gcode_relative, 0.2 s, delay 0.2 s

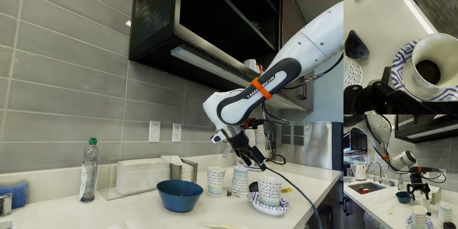R 521 -186 152, -36 -52 -77, -84 53 3, 83. Camera 232 538 287, 76 -65 8, -66 -75 7

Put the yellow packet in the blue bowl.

G91 G1 X-2.1 Y-55.4 Z-1.3 A4.1 B-1.3 C2.4 S80.5
